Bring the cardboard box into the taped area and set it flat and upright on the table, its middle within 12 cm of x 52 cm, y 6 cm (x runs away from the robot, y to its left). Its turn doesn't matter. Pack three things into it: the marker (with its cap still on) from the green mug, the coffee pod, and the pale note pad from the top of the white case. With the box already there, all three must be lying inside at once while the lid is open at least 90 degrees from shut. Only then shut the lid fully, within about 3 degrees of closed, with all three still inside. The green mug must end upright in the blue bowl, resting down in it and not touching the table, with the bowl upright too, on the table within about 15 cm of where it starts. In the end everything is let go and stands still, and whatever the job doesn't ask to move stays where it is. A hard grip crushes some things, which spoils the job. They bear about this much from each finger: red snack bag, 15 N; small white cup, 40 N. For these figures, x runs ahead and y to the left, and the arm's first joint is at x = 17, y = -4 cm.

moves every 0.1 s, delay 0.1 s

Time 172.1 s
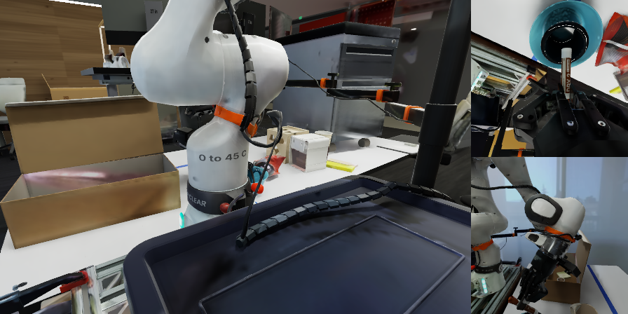C517 R514548447551583478538501593016e497416370

R448447505499478510490
R431451504499471513490
R419466500498465515490
R415480496496462515490
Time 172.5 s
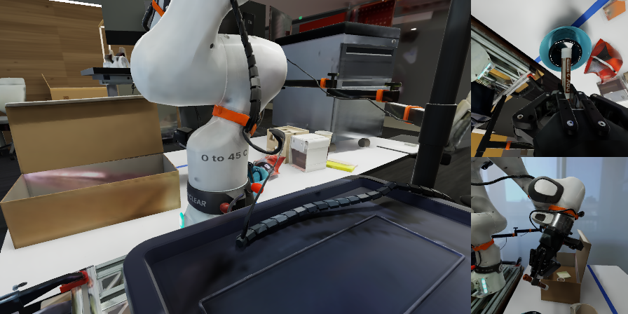C517 R498534448545588488516505599016e501415358

R415497490495461515490
R415510488494460515490
R419521486495459515490
R424527484495458515490
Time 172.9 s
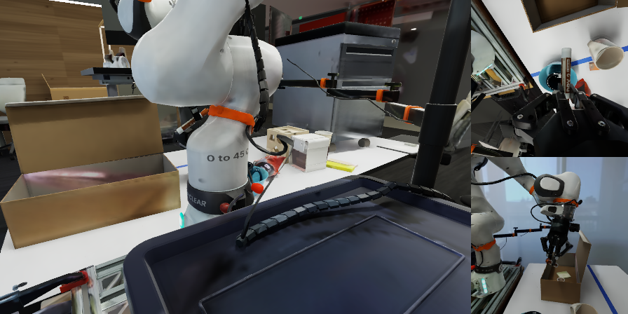C517 R472532445533594498475511596016e505416353

R434532480496457515490
R441535477497457515490
R452544477497460514490
R459551477496463514490
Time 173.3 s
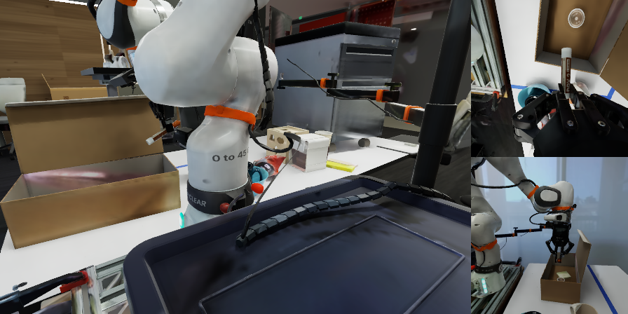C517 R451540438517598505434508575016e506416355

R469565481496470511490
R475577486497476509490
R483583493498484505490
R489585497498489502490
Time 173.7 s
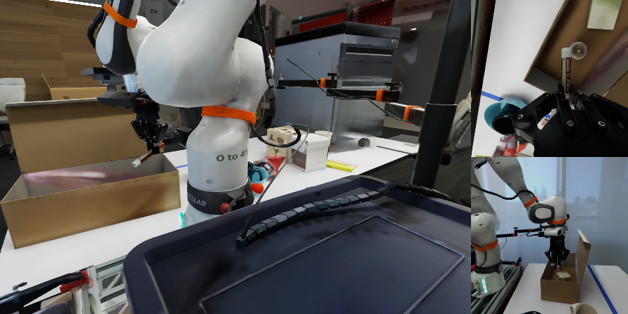C517 R442556431503600505414500551016e502416363

R493577502499494500490
R496569506499497499490
R497556508
R496545510
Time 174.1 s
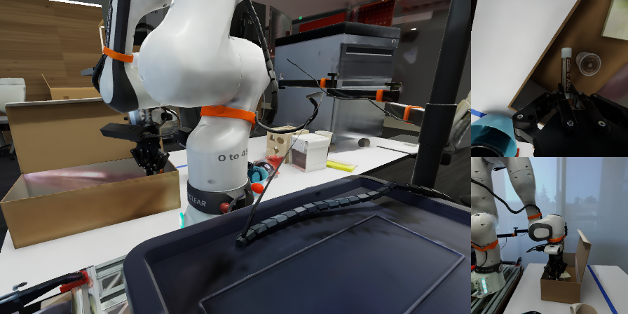C517 R441578428501600503411500545016e482418379

R493535509
R493529508
R494521507
R496515507
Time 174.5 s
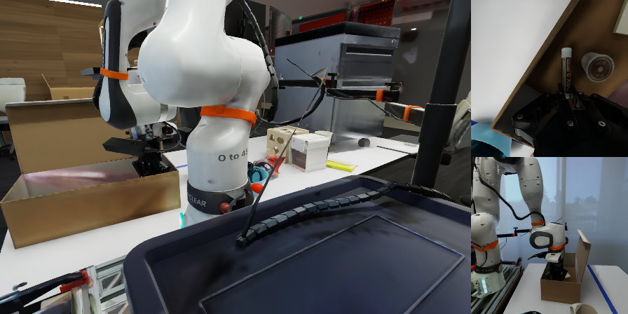C517 R441586429502600503410501544016e473422385

R496510506
R496508506
R496507505501500501516
R496507505501500501516
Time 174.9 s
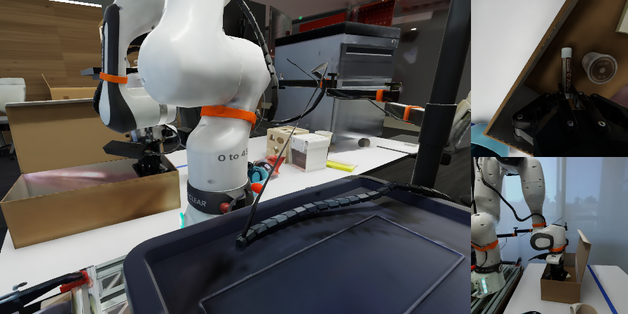C517 R441587429502600503410501544016e471423387

R498506504501500501516
R499505503500500500508
R499503502
hold
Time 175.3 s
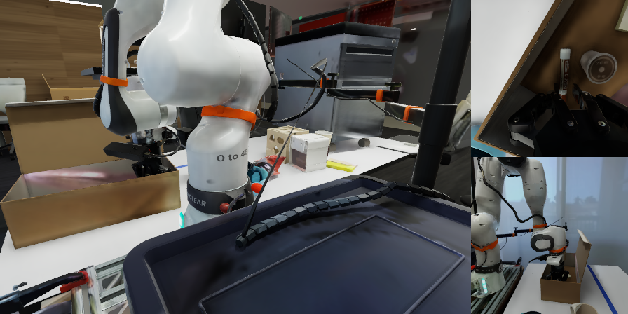C517 R440588430502600503410500544032e470424388

hold
hold
R501499499
R501499499
R501499499
R501499499
R501499499
R501499499
R501499499
R501499499
R501499499
R501499499
R501499499
R501499499
R501499499
R501499499
R501499499
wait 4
R500487499
R500477499
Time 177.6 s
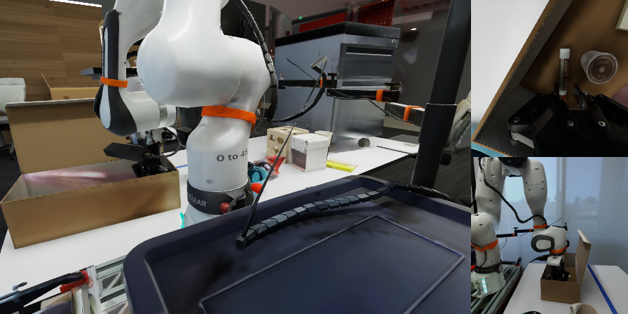C517 R440588431502600503410500544032e471423387

R498459499500498500500
R495444499499496500500
R488428498497492499500
R483418497496489499500
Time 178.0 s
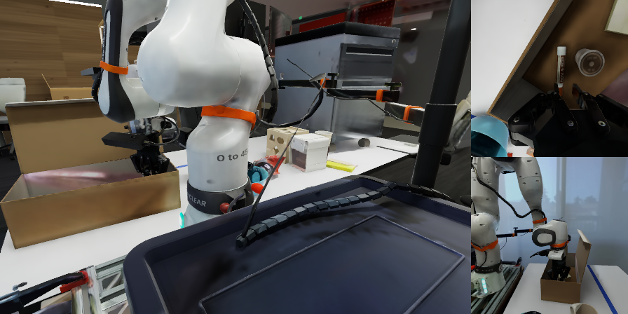C517 R439576431502600501409502542032e481419379

R477410498495486499500
R473407500495485499500
R471407500494484498500
R468408501493483498500
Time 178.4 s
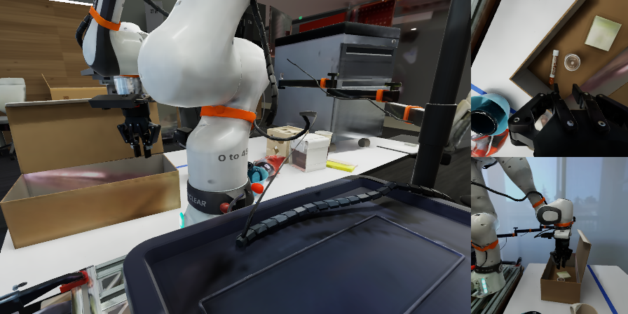C517 R433549431504600497404505527032e498415366

R464411503493481497500
R461414507493480497500
R455420514493479496500
R449425520492477496500
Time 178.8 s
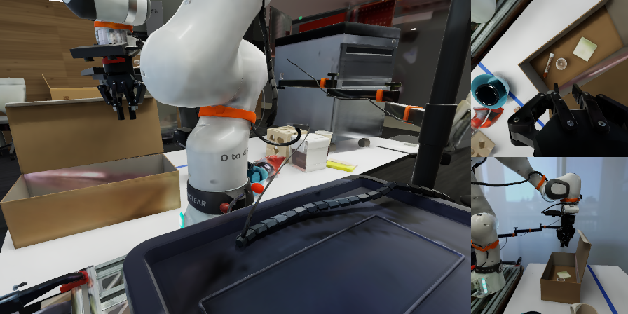C517 R425525431505600492401506510032e504415361

R443444530492477496500
R438462539493477496500
R430488551492475497500
R424505558491474497500
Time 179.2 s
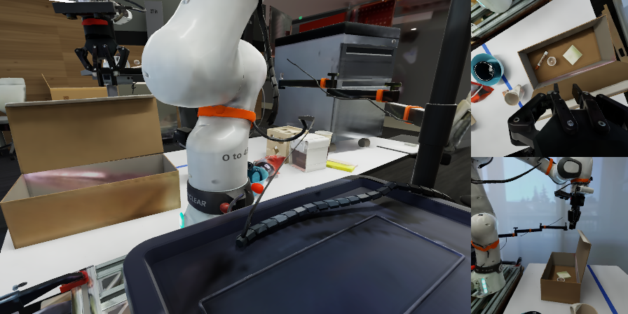C517 R412504436507599488401505484032e496416367

R427525555490475498500
R432538550490477498500
R446540539492483497500
R459536530494487497500
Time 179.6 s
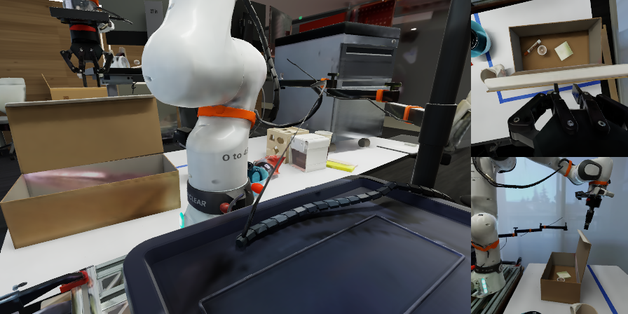C517 R394507448508598481409500460032e476420379

R473524521497493497500
R482513514498496498500
R488506509
R492504506
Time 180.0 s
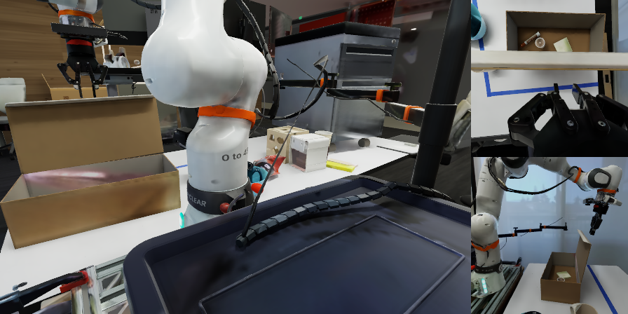C517 R387514453511597477413498451032e465425386

R493505505
R493507504500501497500
R494508504500501497500
R495507503
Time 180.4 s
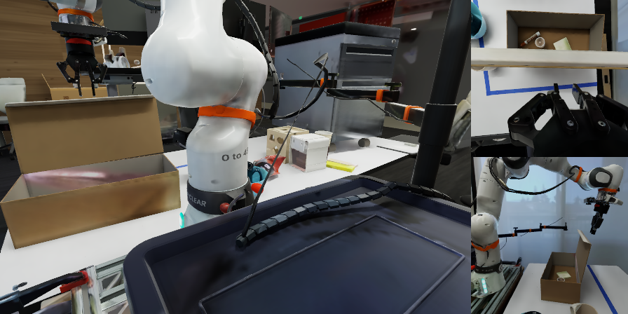C517 R387514454511597477413498451032e463426387

R496505502
R498501501
R499498499
R501497498
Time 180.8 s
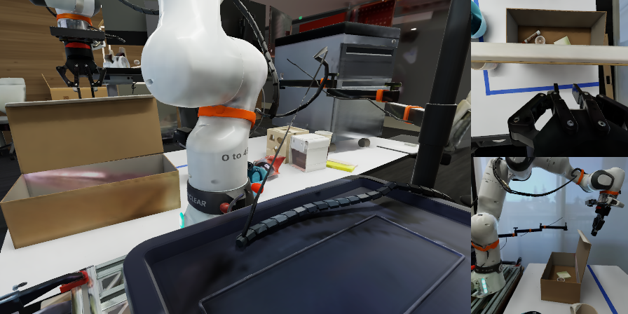C517 R386516455513596477413500451032e461428388

R501497498
R502498498
R502499498
R502499498
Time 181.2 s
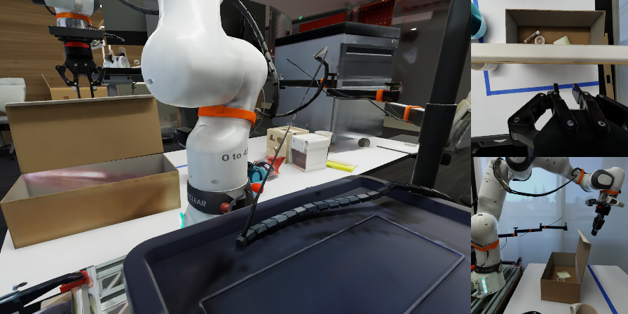C517 R385515455513596477412500452032e461428388

R503499499
R503499499
R503499499
R503500499
R503500499
R503501499
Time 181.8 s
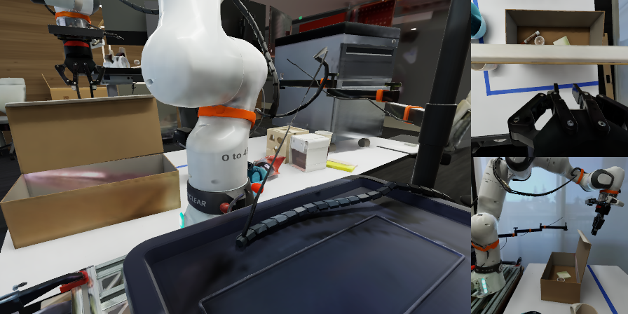C517 R385515455513596477412500452032e461428388

R503501499
R502501500
hold
hold
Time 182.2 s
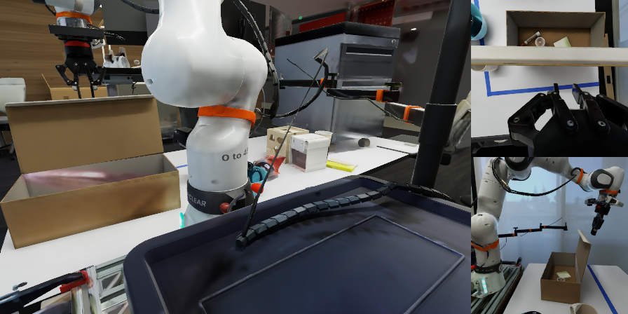C517 R386515454513596477412500452032e462427388

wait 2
R503511494
R507521487
R515527472
R523528458
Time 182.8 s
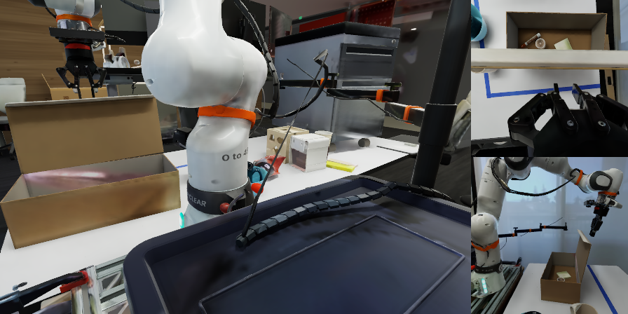C517 R388519451514596476413501451032e464426386

R529521445
R534513437
R537514433502501503500
R538520432502501503500
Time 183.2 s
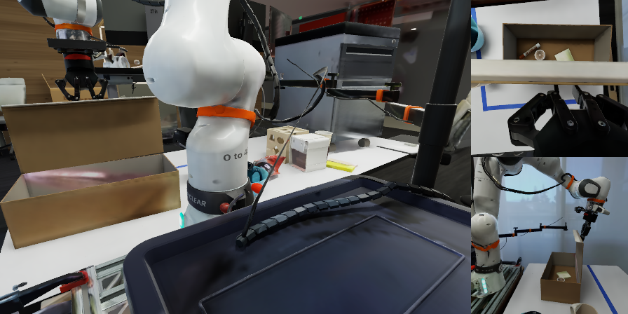C517 R395525438515596476413501451032e471422380

R537532436502501503500
R535543440502501502500
R530552451502501502500
R524558459502501502500
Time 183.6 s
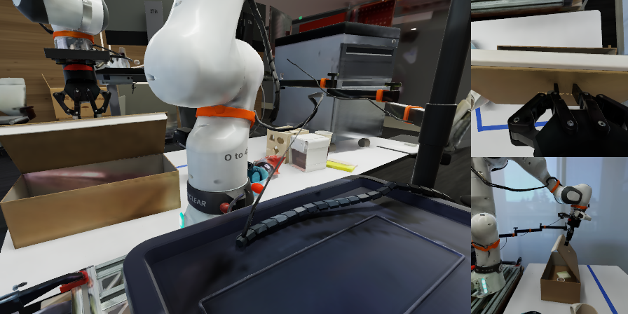C517 R406535418515596476413501451032e483417372

R516555472502501502500
R509550481501502502500
R501538490501502503500
R495530496500502503500
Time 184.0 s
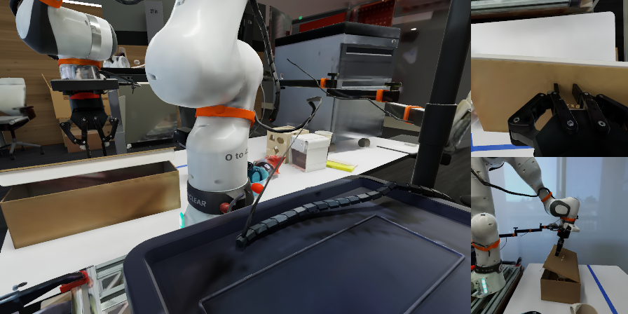C517 R414553408515596478413502450032e484416371

R491523499500502502500
R490520501
R489518502
R488518503
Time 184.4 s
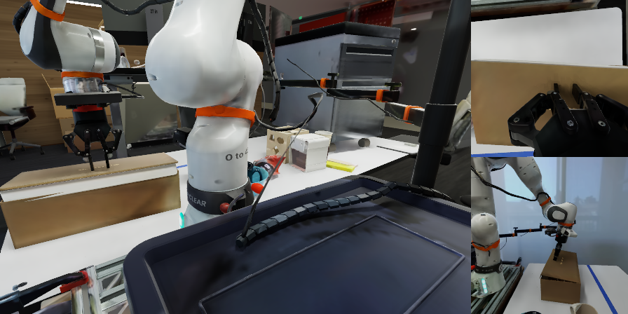C517 R415558407515597478413502451032e482417372

R488513503
R488509503
R488506503
R488504504499501503500
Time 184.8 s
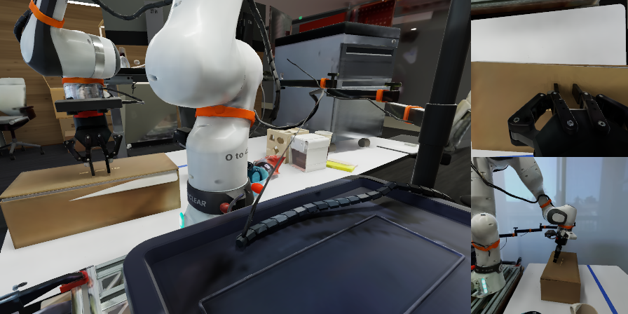C517 R415561407515596478413503451032e480418373

R488503504499501503500
R490503504
R493502504
R495501504
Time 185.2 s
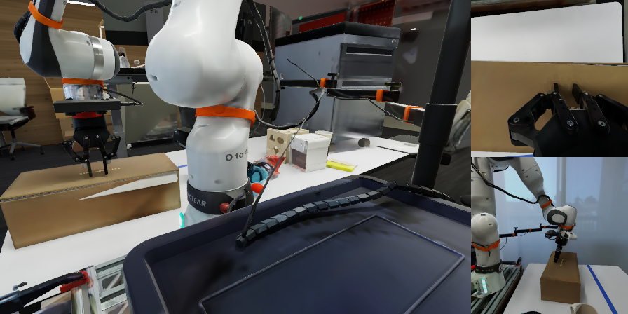C517 R413562406513597478412500452032e479418373

R498501504
R500500503
hold
hold
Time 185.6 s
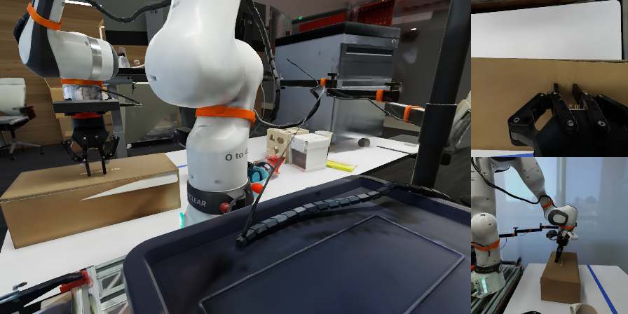C517 R411562407512597478412500452032e477418374

hold
hold
hold
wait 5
R502490497500500499540
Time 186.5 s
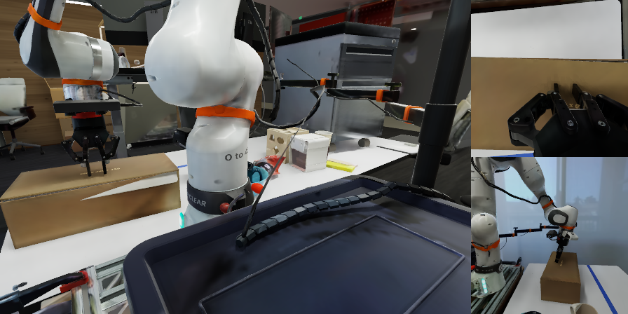C517 R411562408512597478412500452032e478418374

R503480496500500499540
R505462492500500499540
R506443490500500500540
R507434490501500500536
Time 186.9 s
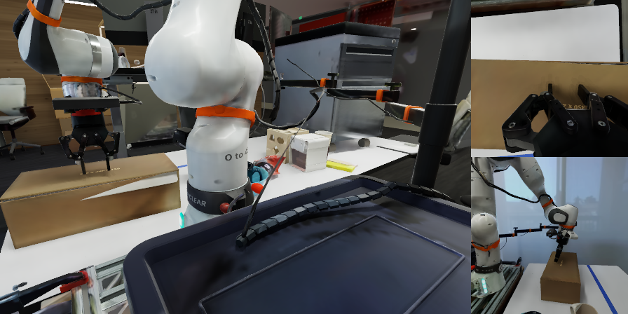C517 R412557406513596476413500451062e481417372

R508432490502501500527
R509444492503501500518
R509456493503502500510
R508473495503502499500
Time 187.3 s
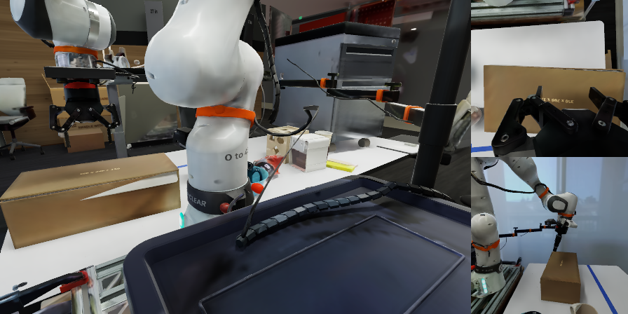C517 R412542404512596476413498450089e491415367

R507485497502502499500
R506492498502502498500
R506495499502502498500
R506495499
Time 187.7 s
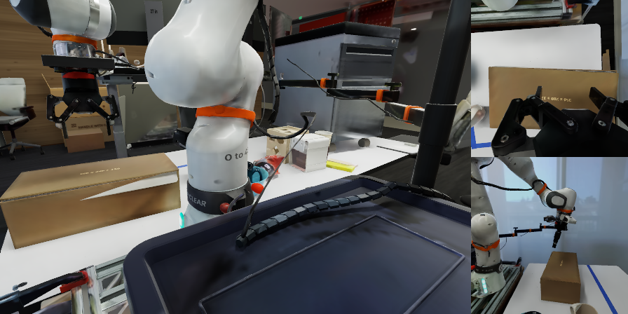C517 R413538403511596476413498451089e495415365

R506495499
R505495498
R503496498
R502497498
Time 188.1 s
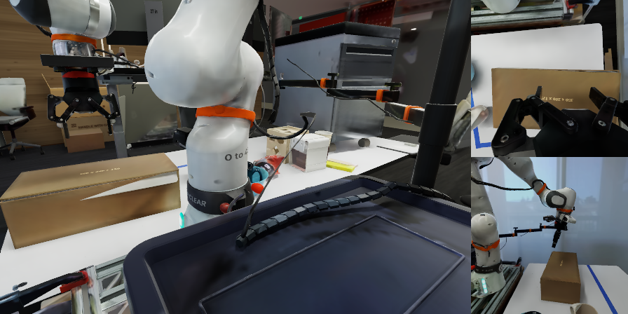C517 R414537403513597477412500452089e496415364

R502499499
hold
hold
hold
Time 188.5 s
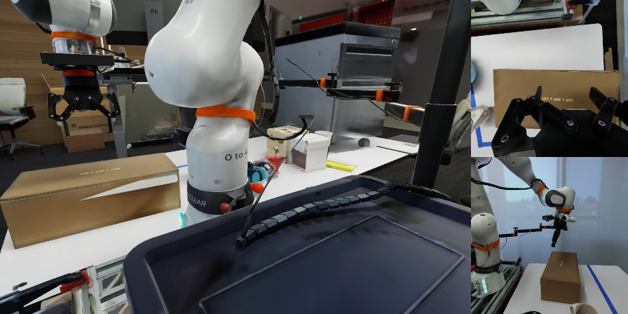C517 R414537403513597478412500452089e497415364

hold
hold
hold
hold
